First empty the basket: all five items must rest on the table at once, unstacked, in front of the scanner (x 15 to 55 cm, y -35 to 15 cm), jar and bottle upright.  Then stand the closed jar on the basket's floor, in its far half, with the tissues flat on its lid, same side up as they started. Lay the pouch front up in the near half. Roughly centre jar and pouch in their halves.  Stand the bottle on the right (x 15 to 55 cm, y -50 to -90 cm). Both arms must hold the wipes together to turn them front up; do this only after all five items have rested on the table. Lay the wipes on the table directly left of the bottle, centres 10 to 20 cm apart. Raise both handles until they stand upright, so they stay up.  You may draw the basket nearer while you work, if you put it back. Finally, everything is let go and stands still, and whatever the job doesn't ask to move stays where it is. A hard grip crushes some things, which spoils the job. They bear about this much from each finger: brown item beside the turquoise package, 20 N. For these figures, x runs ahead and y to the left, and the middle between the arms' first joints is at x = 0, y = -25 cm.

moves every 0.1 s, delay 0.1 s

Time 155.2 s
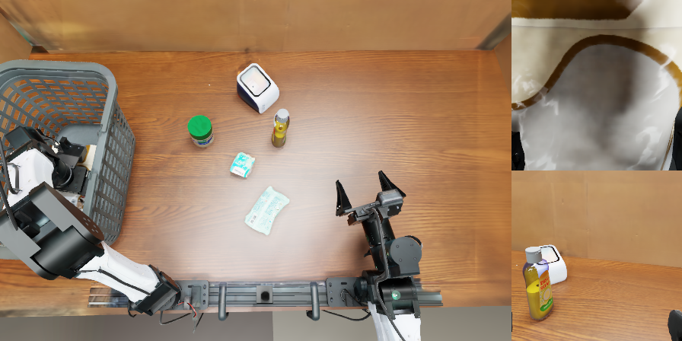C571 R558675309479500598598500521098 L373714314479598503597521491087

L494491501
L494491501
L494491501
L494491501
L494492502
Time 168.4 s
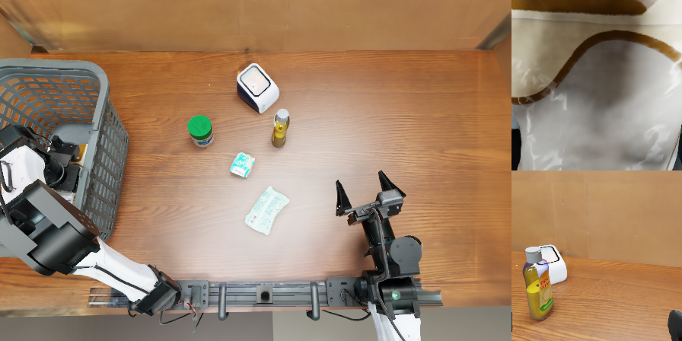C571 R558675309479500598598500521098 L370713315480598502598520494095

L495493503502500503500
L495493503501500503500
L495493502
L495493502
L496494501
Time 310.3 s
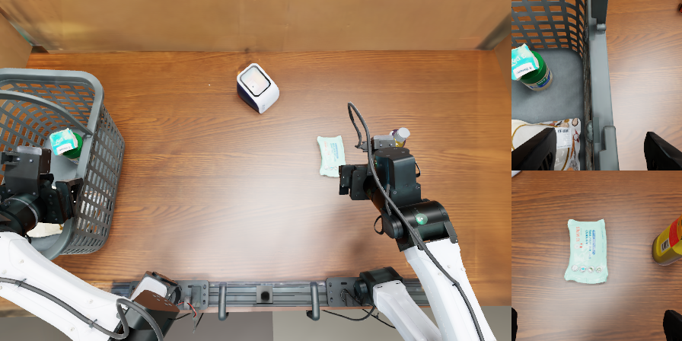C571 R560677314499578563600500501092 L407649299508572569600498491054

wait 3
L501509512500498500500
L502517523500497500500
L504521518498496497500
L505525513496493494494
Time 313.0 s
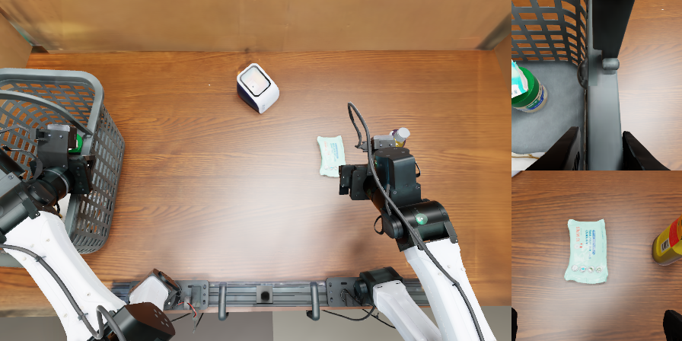C571 R560677314499578563600500501092 L408661315504571570600498496023

L500504498
L500504498
L500504498
L500504498499500500490
L500504499
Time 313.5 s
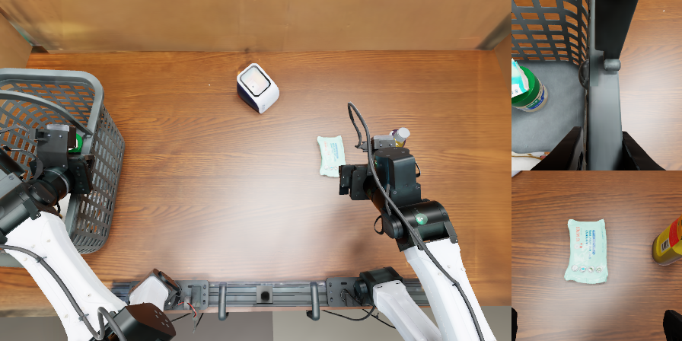C571 R560677314499578563600500501092 L408661315504571570600498496022

L500504499
L500504498
L500504498
L500504499
L500504499
L500504498
L500504498
L500504498
L500504499
L500504499
L500504498
L497503503
L494502509
L489502519499501500490
L485501528499502500490
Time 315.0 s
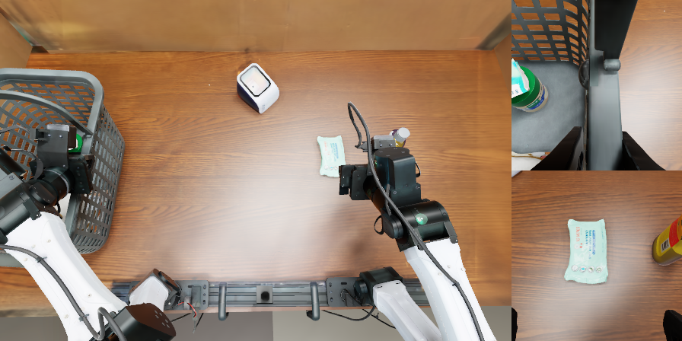C571 R560677314499578563600500501092 L408661316503571570600499496022

L482499534500503500490
L483499536500504499490
L484500536500505499490
L486502536500505498490
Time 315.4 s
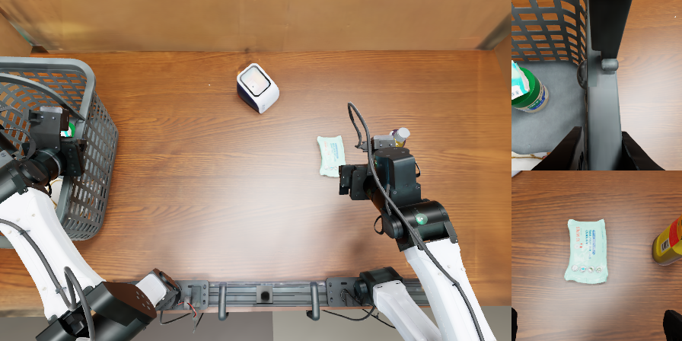C571 R560677314499578563600500501092 L401661327504572569600500494022

L492503525500504498490
L493503524500504498490
L494503523500505498490
L493503526500505498490
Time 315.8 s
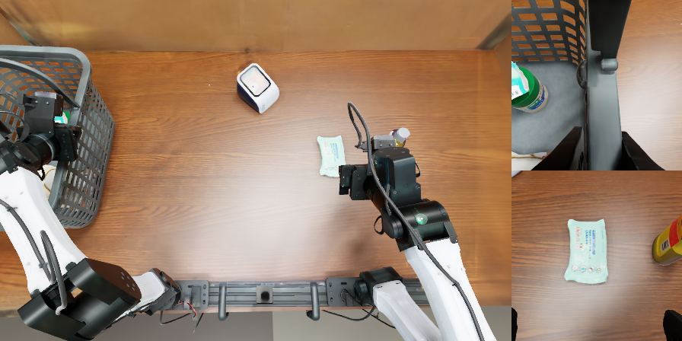C571 R560677314499578563600500501092 L397661334505572569600500493022

L497503519500505498490
L498503517500505498490
L498503516500505498490
L499503517500505498490
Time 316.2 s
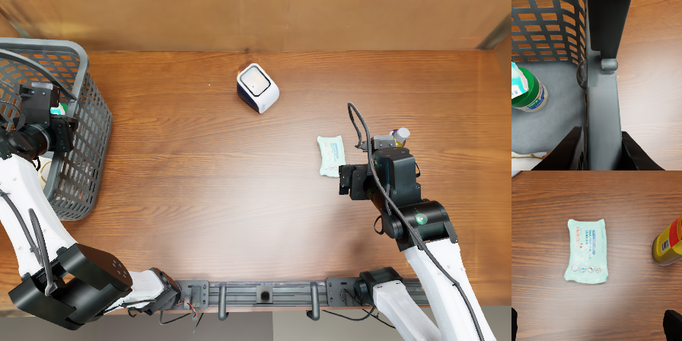C571 R560677314499578563600500501092 L395661338506572569600500492022

L500503516500505498490
L500503515500505498490
L500503515500505498490
L500503515500505498490
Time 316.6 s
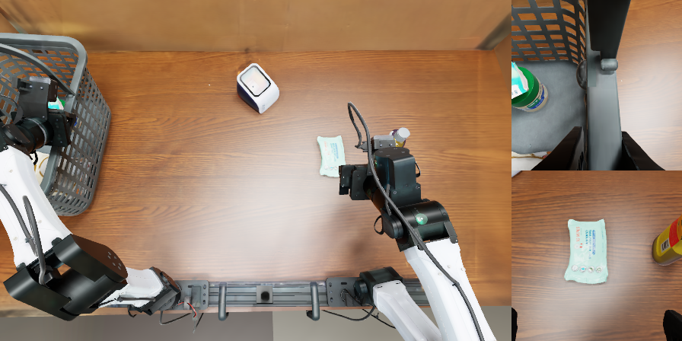C571 R560677314499578563600500501092 L393661341506572569600501491022

L502503513500505498490
L503503510500504498490
L504503508500504498490
L504503508500504497490
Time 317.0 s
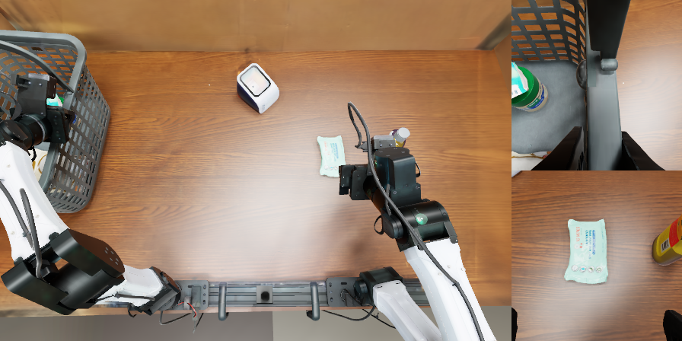C571 R560677314499578563600500501092 L393661342506572569600501490022

L504503508500504498490
L504503508500504498490
L505503506500504497490
L506503505501503497490
L506503504501503497490
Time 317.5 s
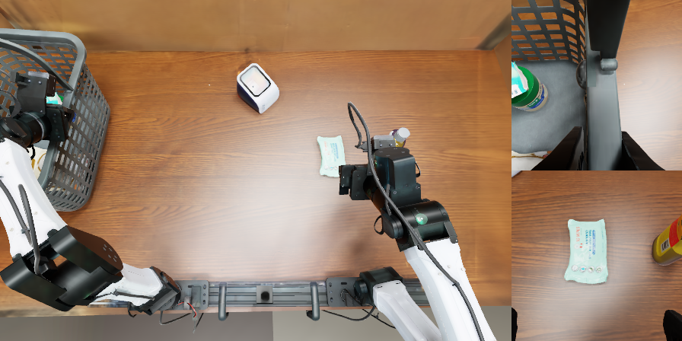C571 R560677314499578563600500501092 L392662343507573568599501490022

L506503503501503497490
L506503503501503497490
L503502501501502499514
L501500499501500500505
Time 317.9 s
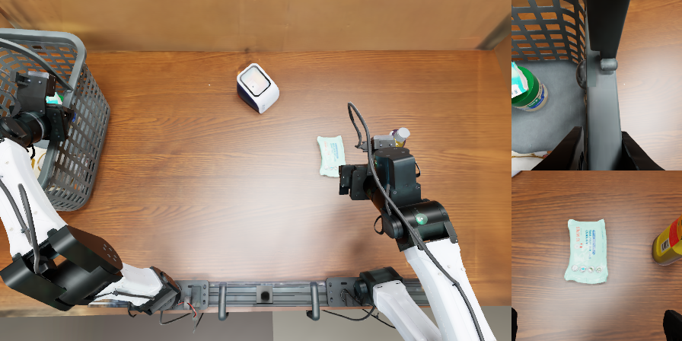C571 R560677314499578563600500501092 L392662343507573568599500489025

L500499498501500500519
L497498496500499501515
L497497496500499501509
L497496496
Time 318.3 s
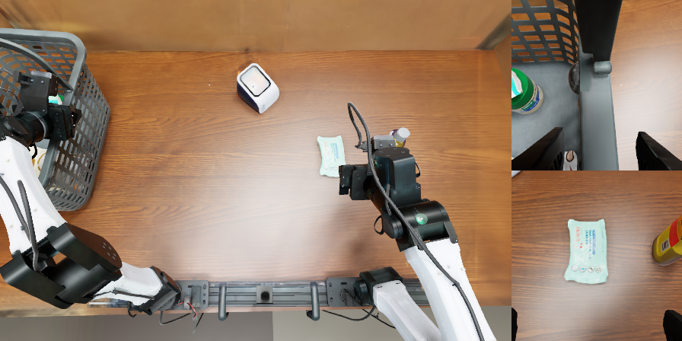C571 R560677314499578563600500501092 L393663344509573568599499488044

L497495496
L497495496
L496479481501498502500
L496462466502498502500
L494442464508492504500
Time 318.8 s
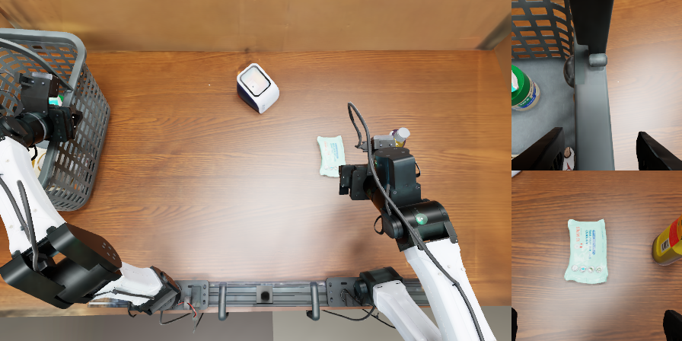C571 R560677314499578563600500501092 L394663339512576564599494489044

L491423472516487509500
L494426475518482507500
L491437475516478503500
L487458473512475498500
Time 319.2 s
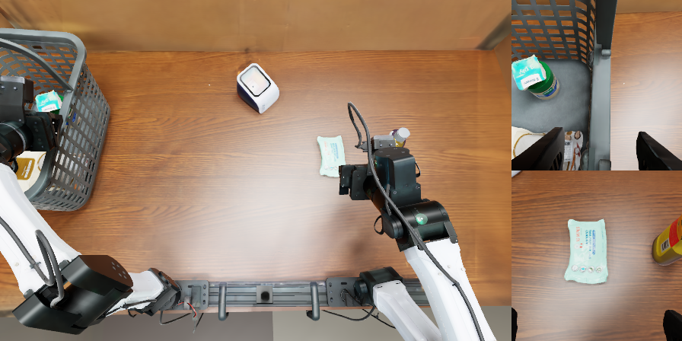C571 R560677314499578563600500501092 L392643331497565576600503502044

L484475472509473494500
L481487471507472492500
L480491470507471492500
L480492469507471492500
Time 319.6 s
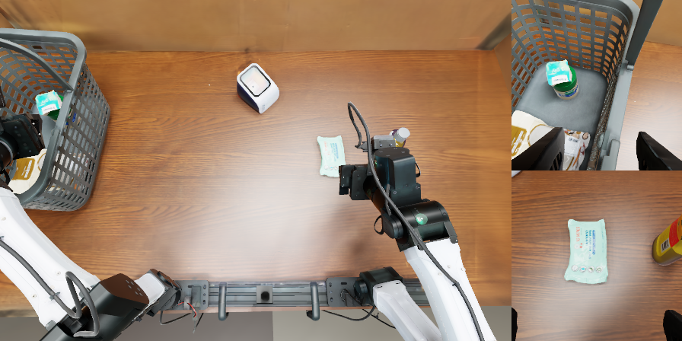C571 R560677314499578563600500501092 L387638324482560578597496525044

L480492469507471492500
L480493469508471492500
L480494469509471493500
L480495468510471493500
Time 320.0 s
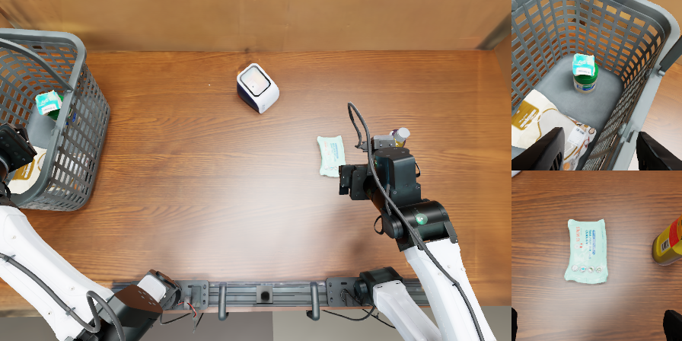C571 R560677314499578563600500501092 L382637317468557576587486548044

L480495467510471493500
L480495467511472493500
L481495467511472493500
L481496467512472493500
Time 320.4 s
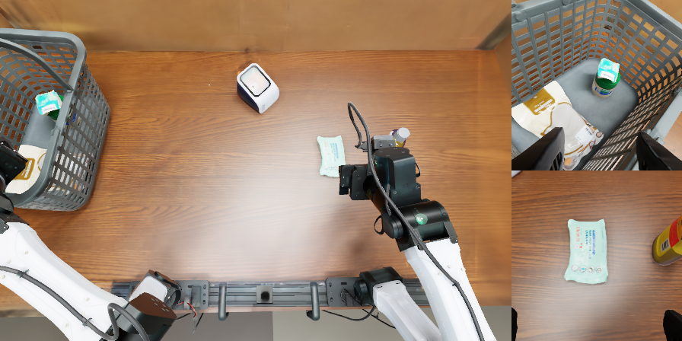C571 R560677314499578563600500501092 L376638309454553571571474566044

L482496467513472494500
L482496466514472495495
L483497466514472495495
L483497466514472495500
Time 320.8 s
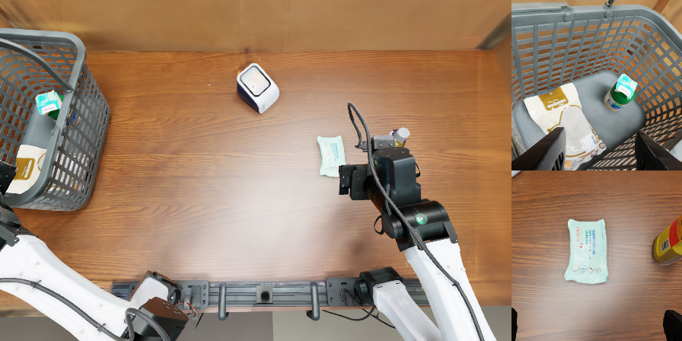C571 R560677314499578563600500501092 L372638302441549565552462576040

L483498466515472495500
L483499465516473496500
L484500464516473497500
L485504465517473497500
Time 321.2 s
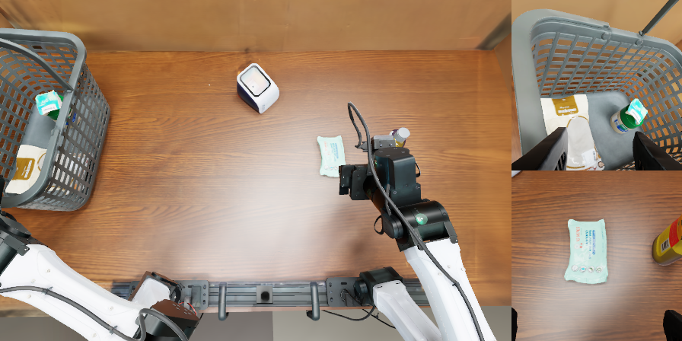C571 R560677314499578563600500501092 L366639294430544556531449580040

L485507466517473497500
L487517472515477498500
L490521477513480499500
L493523481510484499500
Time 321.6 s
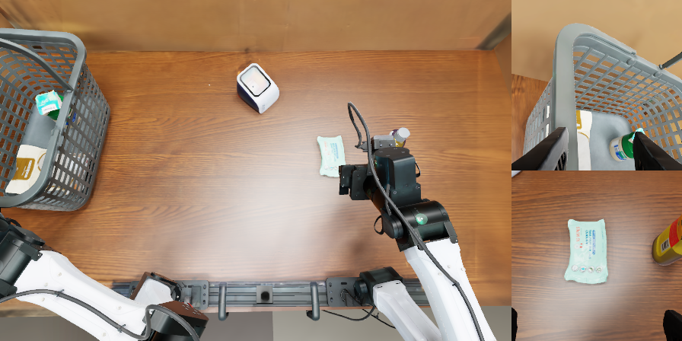C571 R560677314499578563600500501092 L362645289421539548515437576040

L495516483507486499500
L497511487505489500500
L498506490504492502500
L499505492503494503500
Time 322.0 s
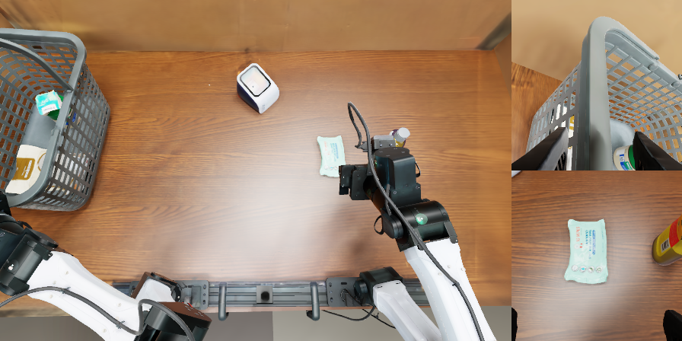C571 R560677314499578563600500501092 L361652287419539543507433574040

L500504493502495502500
L500503493502495502500
L500502494502495503500
L501502495501495503500
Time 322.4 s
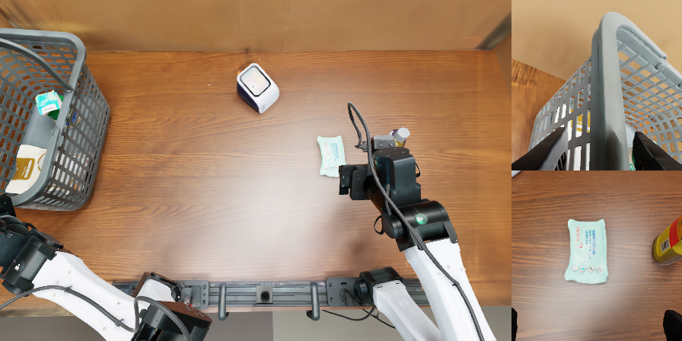C571 R560677314499578563600500501092 L361655286418539542506432573040

L501501495501495502500
L500497494501495503500
L500495493502496503500
L500495493502496503500
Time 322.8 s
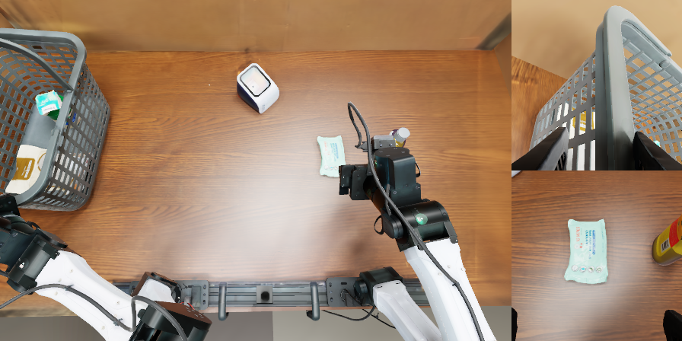C571 R560677314499578563600500501092 L361657287418539542506433574040

L500494493502496503500
L500494493502496503500
L500494493501496502500
L500495494501496502500
